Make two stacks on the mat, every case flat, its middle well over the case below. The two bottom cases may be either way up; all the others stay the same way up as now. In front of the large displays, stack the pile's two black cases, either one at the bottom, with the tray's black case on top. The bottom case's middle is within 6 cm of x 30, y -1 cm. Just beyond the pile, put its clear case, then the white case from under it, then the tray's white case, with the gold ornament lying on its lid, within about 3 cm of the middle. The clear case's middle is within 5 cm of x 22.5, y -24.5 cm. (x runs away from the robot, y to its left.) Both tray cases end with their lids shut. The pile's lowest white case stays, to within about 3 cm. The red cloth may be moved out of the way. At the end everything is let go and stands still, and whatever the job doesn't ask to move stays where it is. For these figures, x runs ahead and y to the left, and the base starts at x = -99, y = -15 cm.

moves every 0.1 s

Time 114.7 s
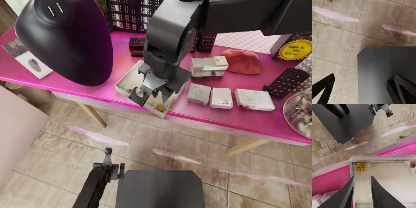C560 R503578300493599490418500557027e577510311 L443694268500596527600500497100e434599195

R500508497
R500508498
R500508499
R500509498
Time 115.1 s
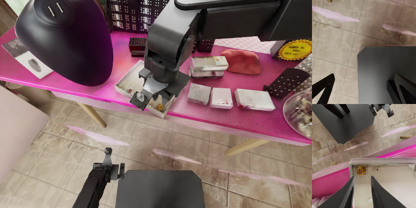C560 R503580299493599489418500557027e577512311 L443694268500596527600500497100e434599195

R499509499
R499509499
R499509499
R500509500
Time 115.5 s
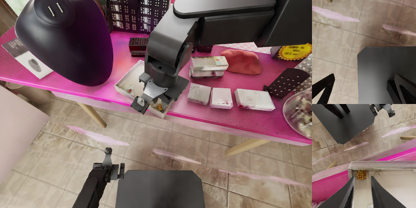C560 R503583299493599489418500557027e577515311 L443694268500596527600500497100e434599195

R500509500
R500510500
R500509500
R500506501
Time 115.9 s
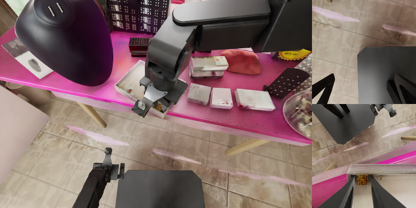C560 R503586298493599489418500557027e577518311 L443694268500596527600500497100e434599195

R500500500500500500500
hold
R500499500
hold
R500499500500500500495
R500499500500500500495
R500499499499500500492
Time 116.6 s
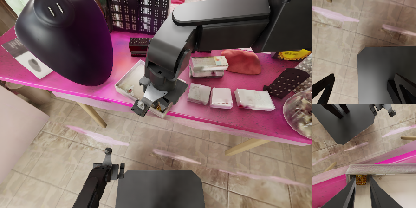C560 R502586299492599489418500557021e577518311 L443694268500596527600500497100e434599195

R500499500500500500492
R500499500500500500492
R500500499499500500494
R500500500500500500494
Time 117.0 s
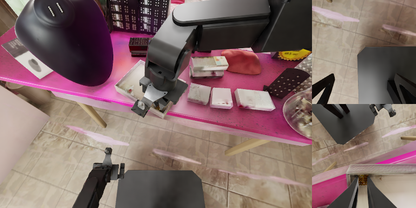C560 R502586299492599489418500557014e577518311 L443694268500596527600500497100e434599195

R500499500500500500495
R500499500500500500495
R500500500500500500506
hold
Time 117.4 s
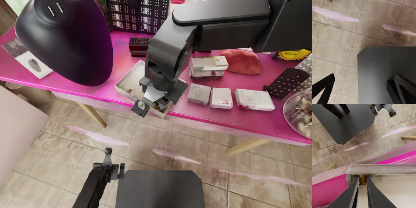C560 R502586299492599489418500557013e577518311 L443694268500596527600500497100e434599195

hold
hold
R500492500
R500484500
R502472501500501500500
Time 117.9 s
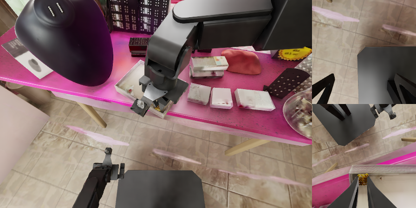C560 R502583297492599487418501557013e577515311 L443694268500596527600500497100e434599195

R504463505
R512468513502504500500
R519477519501507500500
R533488529500512500500
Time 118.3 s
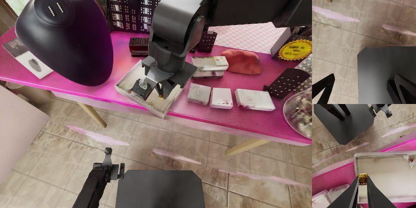C560 R506573301492599488421501561013e582506309 L443694268500596527600500497100e434599195

R540493538501515500500
R545496545501519500500
R545495547501520500500
R545494547501520500500
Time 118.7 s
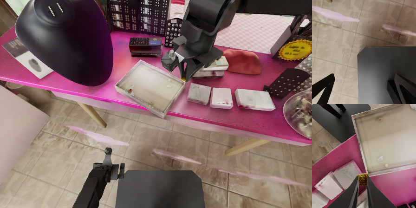C560 R523572315490599490435501576013e595505304 L443694268500596527600500497100e434599195

R545494547501520500500
R543495543501517500500
R540495539501515500500
R533498533501512501500
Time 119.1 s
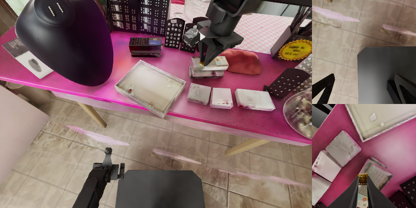C560 R537572329488599491450502587013e603504300 L443694268500596527600500497100e434599195

R528500529501509500500
R519503521501506500500
R512506514502503501500
R507507506
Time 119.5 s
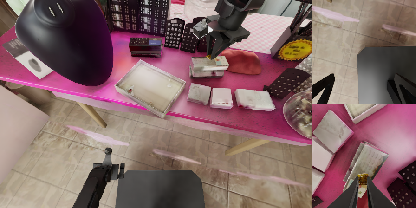C560 R543573335488599493454501589013e605506299 L443694268500596527600500497100e434599195

R506506503
R506503504
R505503504
R505504503
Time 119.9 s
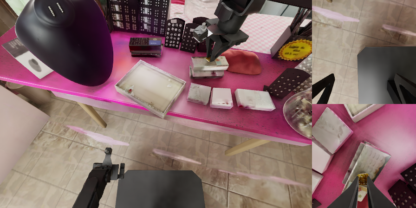C560 R543575335488599493454500589013e605508299 L443694268500596527600500497100e434599195

R505505503e501499499
R505502503e501497499
R507500503
R506499502
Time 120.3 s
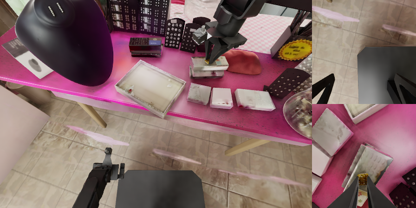C560 R543577335486599492454500589013e605508299 L443694268500596527600500497100e434599195

R506499503
R506499502
R506499503
R505499502
R504499502
R502499501
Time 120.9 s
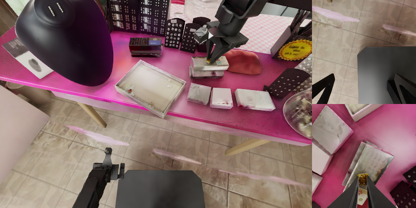C560 R544577335487599493455500589013e606508298 L443694268500596527600500497100e434599195

hold
hold
hold
R500499500500500500531
R500499500500500500531
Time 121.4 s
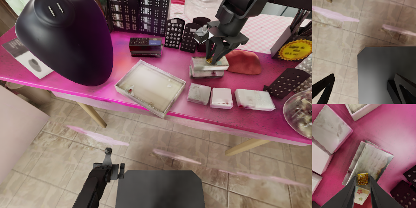C560 R544576335487599493455500589032e606508298 L443694268500596527600500497100e434599195

R500499500500500500521
hold
hold
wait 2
R500492500
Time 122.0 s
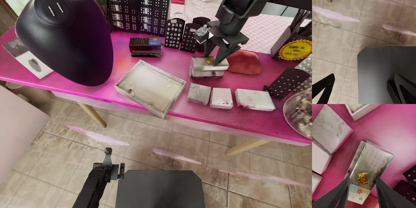C560 R544576335487599493455501589043e606507298 L443694268500596527600500497100e434599195

R500485500
R499471500
R500463498
R505462493
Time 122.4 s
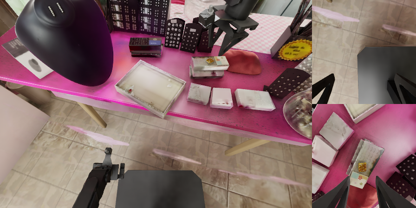C560 R545565336486599493457500590043e606498297 L443694268500596527600500497100e434599195

R509466485
R515473475
R517476470
R515480471
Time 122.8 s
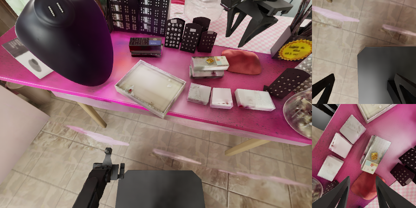C560 R551553328487599494457500590043e612488289 L443694268500596527600500497100e434599195

R512484474
R506490480
R504493485
R500496491
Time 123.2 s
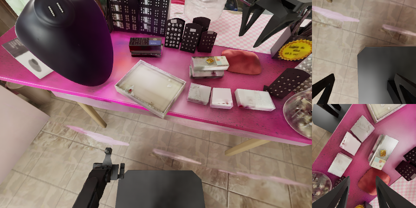C560 R555549322487599494456500590043e616485284 L443694268500596527600500497100e434599195

R499498494
R498500495
R498500495
R498500496
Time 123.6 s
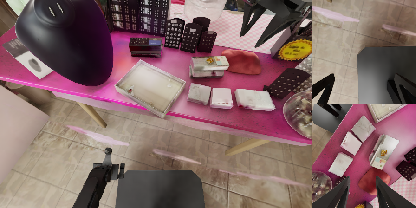C560 R555549322487599494456500590043e616484283 L443694268500596527600500497100e434599195

R498500496
R498500497
R498500498
hold
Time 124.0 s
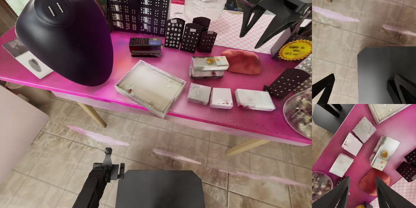C560 R555549321487599493455500589043e616484283 L443694268500596527600500497100e434599195

hold
hold
hold
hold
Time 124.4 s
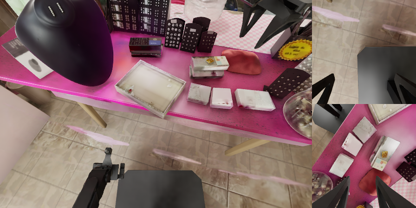C560 R554549321487599493455500589043e616484283 L443694268500596527600500497100e434599195

hold
hold
hold
hold
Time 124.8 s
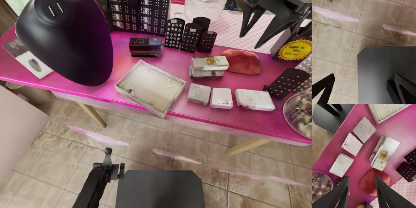C560 R554549321487599493455500589043e616484283 L443694268500596527600500497100e434599195

hold
hold
hold
hold
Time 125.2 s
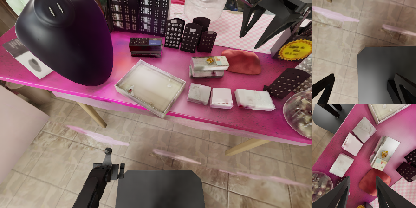C560 R554549321487599493455500589043e616484283 L443694268500596527600500497100e434599195

done
